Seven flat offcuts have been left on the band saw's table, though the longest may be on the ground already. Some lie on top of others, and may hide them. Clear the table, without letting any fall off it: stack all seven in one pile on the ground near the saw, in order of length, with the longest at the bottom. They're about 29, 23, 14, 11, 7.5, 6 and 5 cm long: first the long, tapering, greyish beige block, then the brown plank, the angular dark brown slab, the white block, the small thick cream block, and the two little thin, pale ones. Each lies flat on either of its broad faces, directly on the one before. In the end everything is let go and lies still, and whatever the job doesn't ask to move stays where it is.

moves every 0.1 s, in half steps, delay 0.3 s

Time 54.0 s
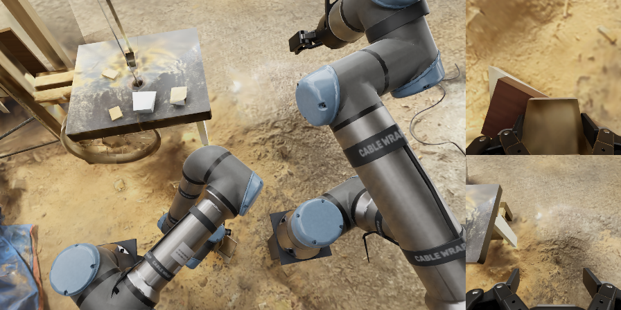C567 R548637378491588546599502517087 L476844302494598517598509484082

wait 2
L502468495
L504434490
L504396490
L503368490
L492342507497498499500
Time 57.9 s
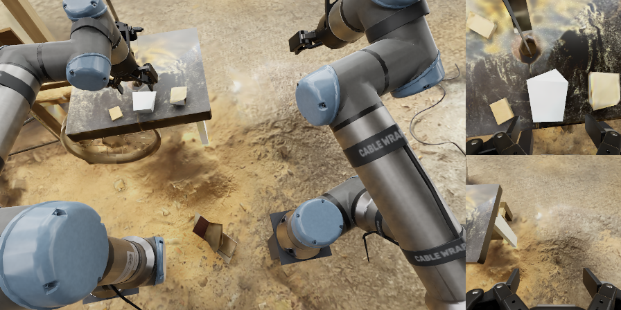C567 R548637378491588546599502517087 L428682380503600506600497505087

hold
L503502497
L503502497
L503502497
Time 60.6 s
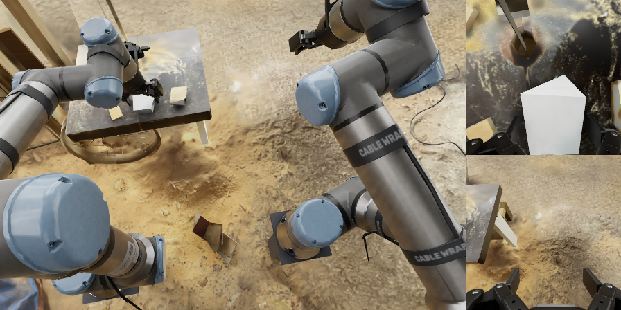C567 R548637378491588546599502517087 L427701382504600506600495506087

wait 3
L500498500
L500496500500500500460
L500494500500500500460
L500492500500500500460
L501490502
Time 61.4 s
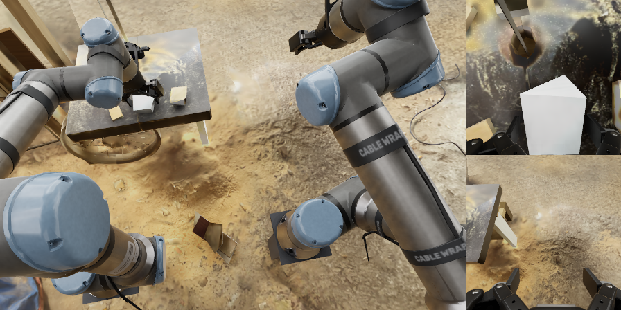C567 R548637378491588546599502517087 L427701382504600506600495506087

L500460504500500500460
L499432507500500500460
L519412493501500502460
L537400474501502502460
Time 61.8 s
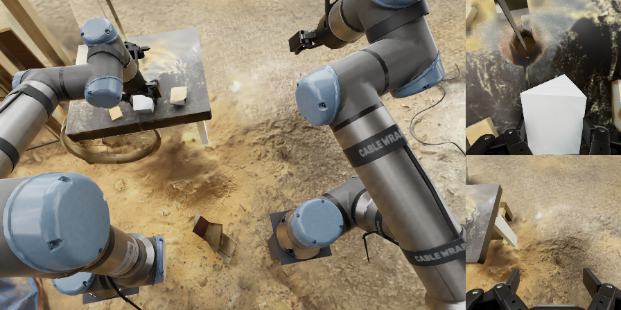C567 R548637378491588546599502517087 L427701382504600506600495506072

L580422436503504501490
L614446403503504503490
L640470377503506503490
L656490358504506505490
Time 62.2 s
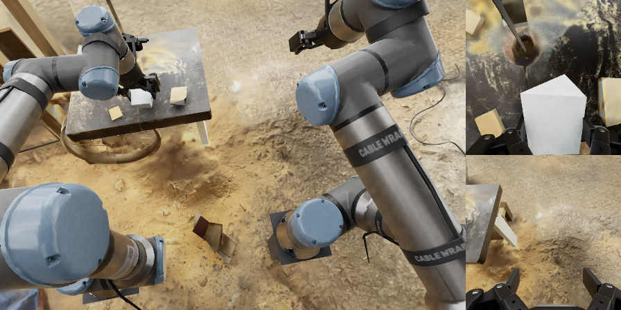C567 R548637378491588546599502517087 L429692381504600505600495505072

L657516349504508505490
L655538343506508504490
L637574346506508504490
L623604350506510504490
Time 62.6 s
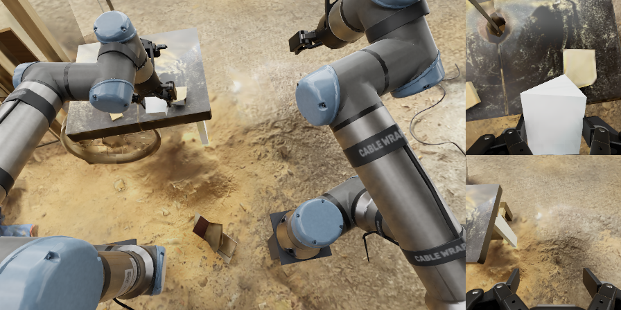C567 R548637378491588546599502517087 L445687368503600507600497503072

L598638362506508504490
L577662370504508505490
L553682384504508505490
L536698395504508505490
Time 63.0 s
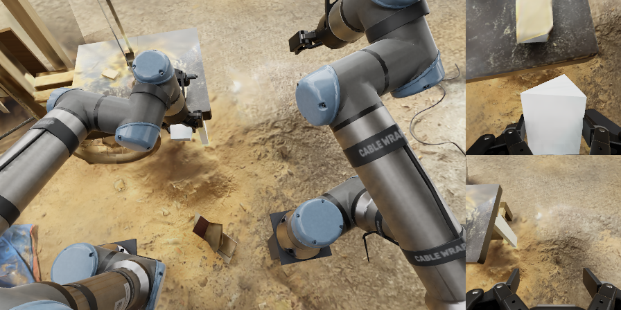C567 R548637378491588546599502517087 L463695349502600509600498499072

L523706402504508505490
L515710408504508505490
L512712411504508505490
L508712413503508503490
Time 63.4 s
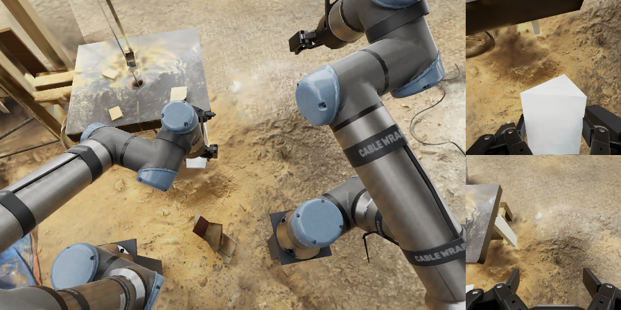C567 R548637378491588546599502517087 L470716335500599510600500496071

L508712413503508503490
L506712413505508502490
L506712412506506504490
L506712412506506504490
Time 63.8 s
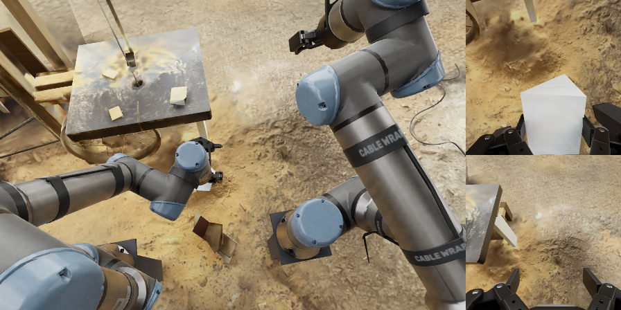C567 R548637378491588546599502517087 L472742325499599512600502493071

L506714412504506505490
L506714412504508505490
L506714412504508505490
L506714413503508503490
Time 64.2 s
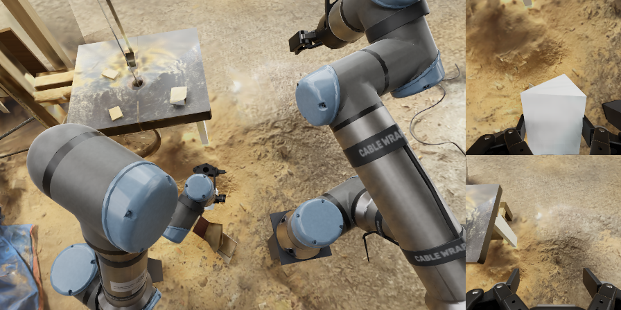C567 R548637378491588546599502517087 L474768315498599514599504490071

L506716413503508503490
L506716413505508502490
L506696422505506502490
L504676429505506502490
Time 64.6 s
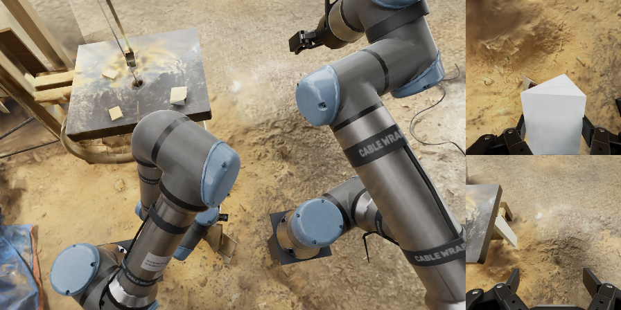C567 R548637378491588546599502517087 L475794305497599515599506486071

L501624450
L500580468
L500544483
L499522492
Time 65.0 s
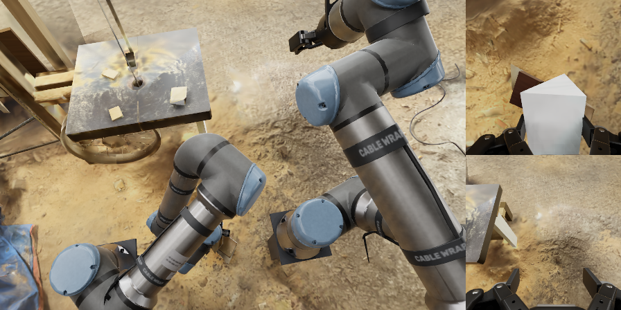C567 R548637378491588546599502517087 L476818296496598517598507484071

L501510497
L500504500
hold
hold
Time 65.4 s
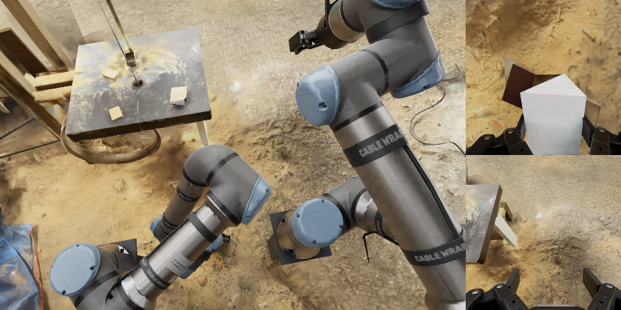C567 R548637378491588546599502517087 L476825292496598518598507483071

L501496502
hold
hold
hold
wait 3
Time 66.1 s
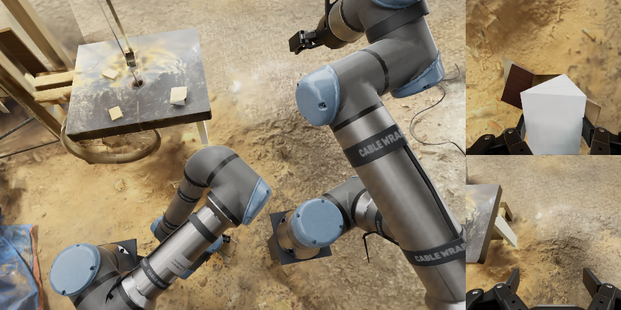C567 R548637378491588546599502517087 L476826292496598518598507483071

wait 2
L502528499
L503554501498500501490
L503570501
L501578502
L498568501
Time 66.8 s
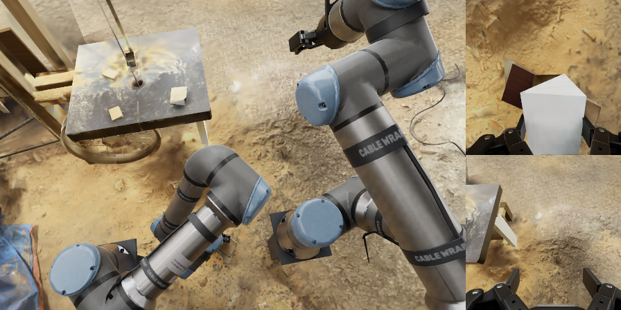C567 R548637378491588546599502517087 L476826293496598518598507483071

L498556501
L497538499
L498524501
L500514500500500500516
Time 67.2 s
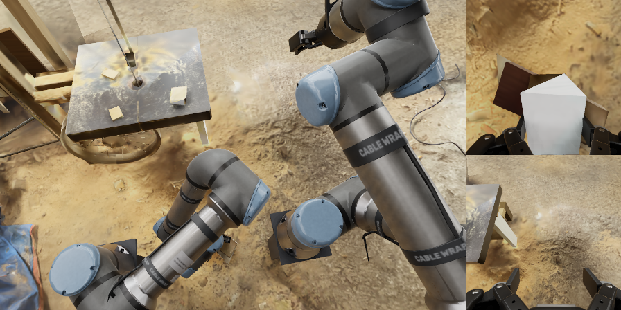C567 R548637378491588546599502517087 L476834293495598517598508483071

L500510500500500500516
L500506500500500500516
L500504500500500500516
L500504500500500500516
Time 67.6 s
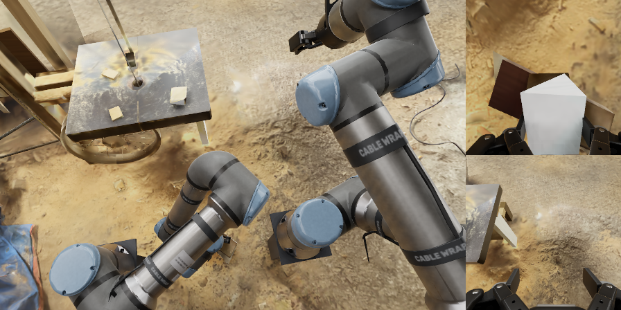C567 R548637378491588546599502517087 L476838293495598517598508483071

hold
hold
hold
hold
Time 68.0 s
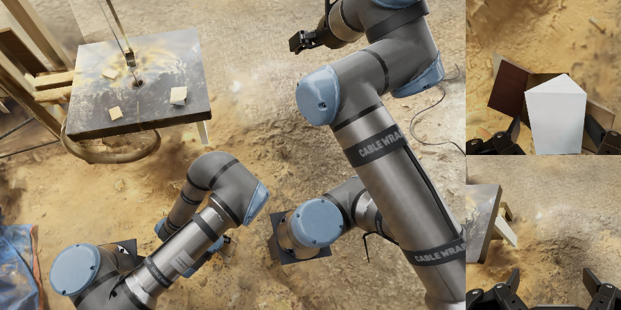C567 R548637378491588546599502517087 L476838293495598517598508483087

hold
L501466493
L502434488
L504396488
L503370490
L497344510497498499489
L492326529495496498489
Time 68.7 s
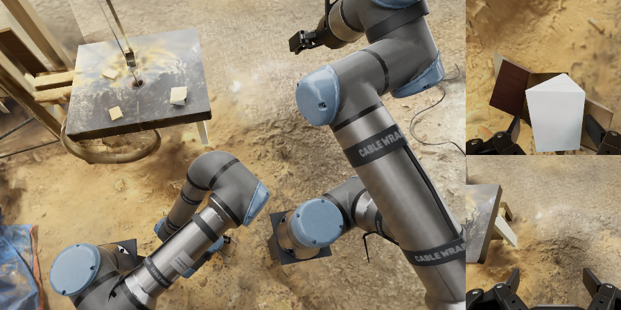C567 R548637378491588546599502517087 L476836292495598517598508483087

L484310556492494497489
L479302577490494497490
L474296590490492496493
L470294598490492496500
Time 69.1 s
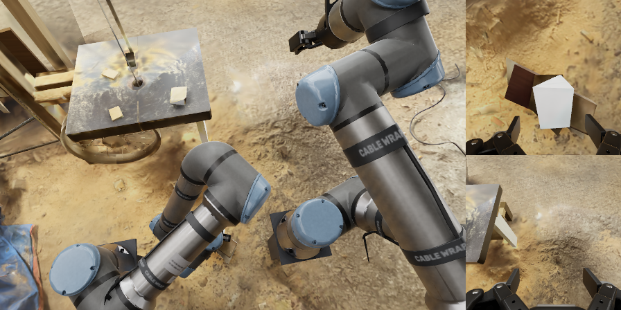C567 R548637378491588546599502517087 L476818293496599516598507483085

L467294601490492496500
L468294603490492496500
L468294603490492496500
L468292603490492496500
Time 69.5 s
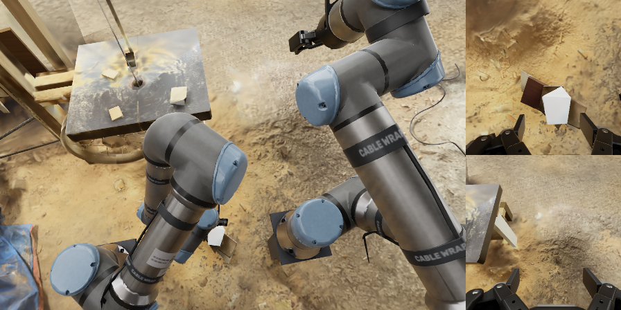C567 R548637378491588546599502517087 L474794304497599512599505486076

L468292603490492496500
L469290605490492496500
L468290603489492494500
L468288603489492494500
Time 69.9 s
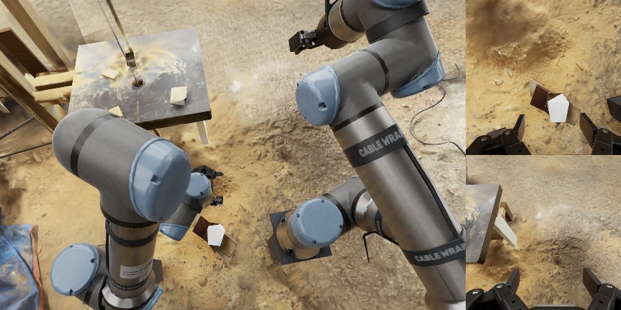C567 R548637378491588546599502517087 L470769317498600507599503489076

L468288603489492494500
L469288605490492496500
L468290610490492496500
L470292613490492496500
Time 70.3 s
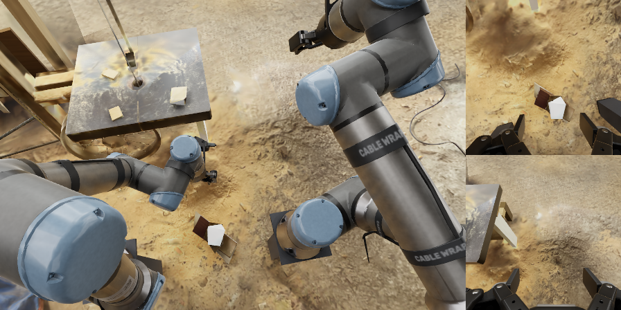C567 R548637378491588546599502517087 L467745330500600503600500493076

L468300625490492496500
L467308634488492496500
L466320647488492496500
L464332659488492496500
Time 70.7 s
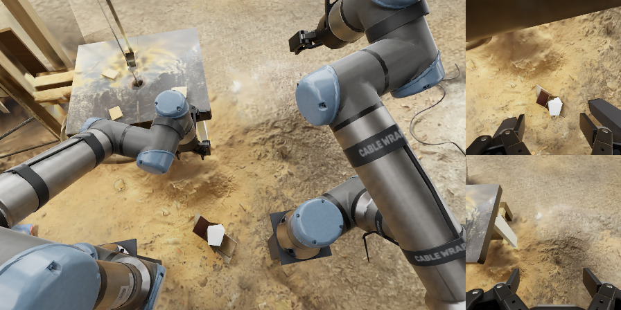C567 R548637378491588546599502517087 L463720344502600498600498496076

L463350672487492494500
L463364681489492494500
L466388673490492496500
L470410661491492495500
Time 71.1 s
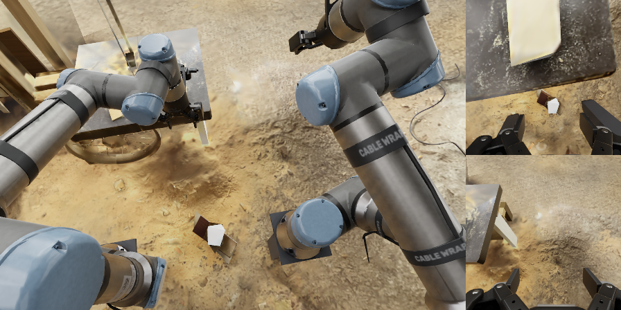C567 R548637378491588546599502517087 L460698361504600493600496500076

L478440617492494497500
L485462575
L490480540
L495490519
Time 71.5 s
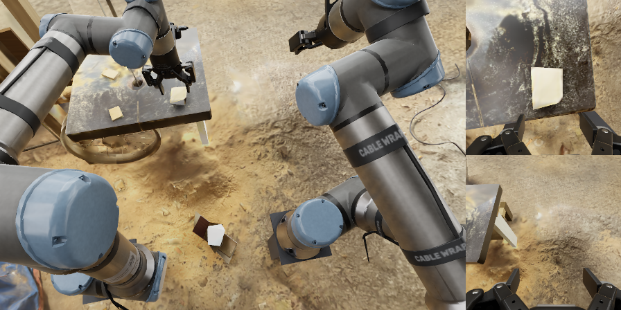C567 R548637378491588546599502517087 L456684382506599489600494503076

L497496510
L500498504
hold
hold
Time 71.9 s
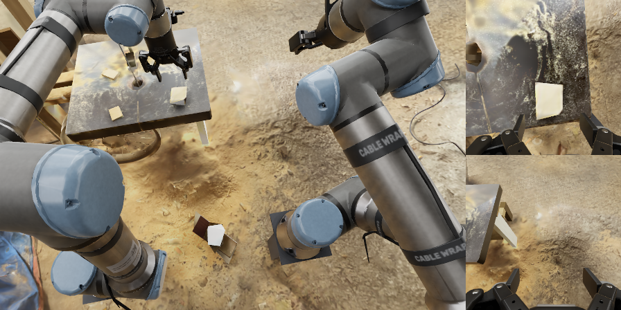C567 R548637378491588546599502517087 L454680389507599487600494505076

hold
hold
L502528495
L505554491502500499500
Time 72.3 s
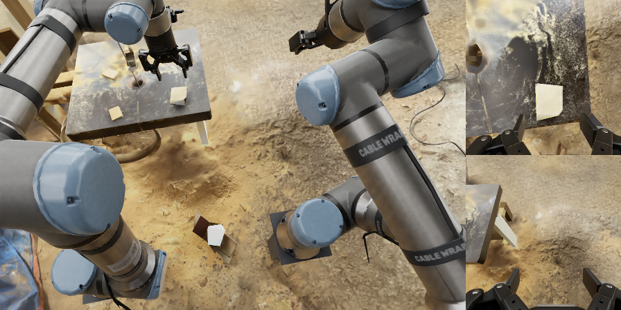C567 R548637378491588546599502517087 L454680390507599487600493505076

L506576489
L507586486
L507588486
L507586486
L506576489
L507566491
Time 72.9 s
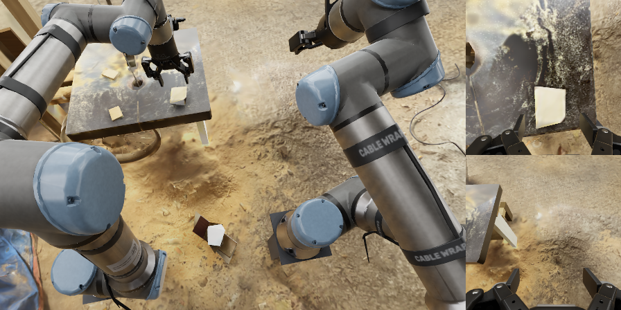C567 R548637378491588546599502517087 L454687389507599487600493505076

L506548493
L504532494
L503518497
L503510497
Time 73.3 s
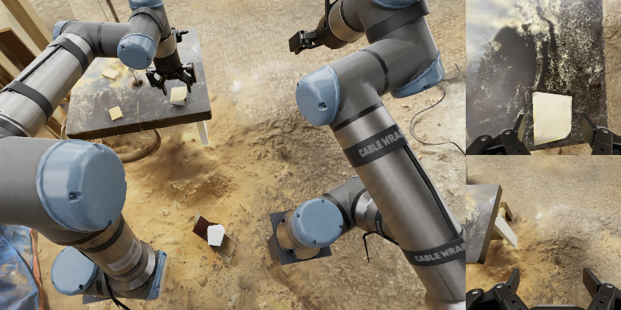C567 R548637378491588546599502517087 L455697388507599488600493505076

L501506497
L501504497
hold
hold
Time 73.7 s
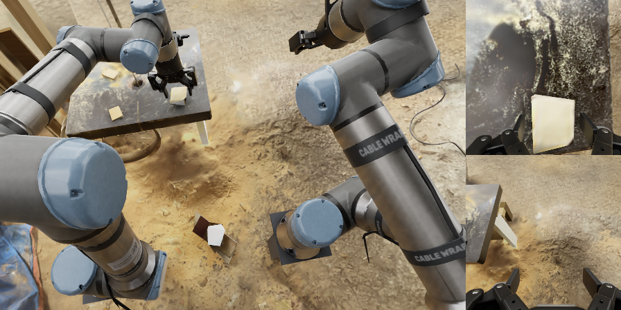C567 R548637378491588546599502517087 L455699387507599488600493505076

hold
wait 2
L500498500502498499460
L500498500502498499460
L501498502502498499460
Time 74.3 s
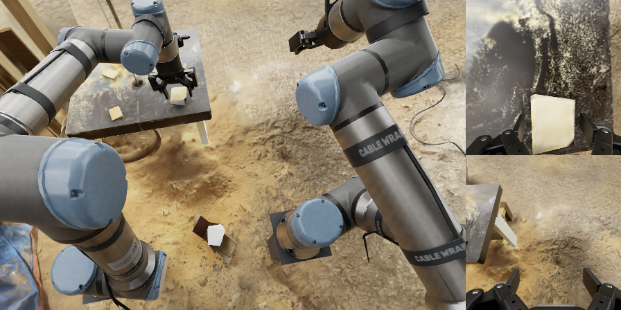C567 R548637378491588546599502517087 L456700387507599487600493505076

hold
L501496502500500500460
L498498501500500500460
L497468503500500500460
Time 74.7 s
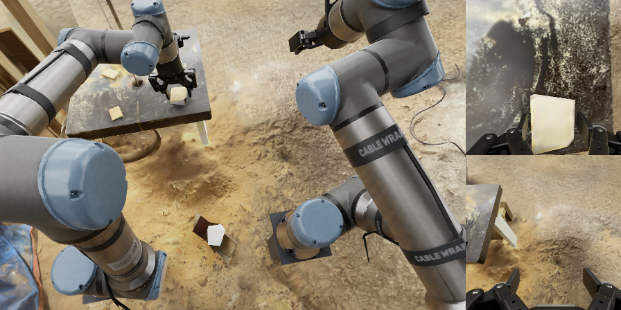C567 R548637378491588546599502517087 L456700387508599488600493505062

L496436506500500500460
L500414478501500502460
L505404448
L517428392503496503490
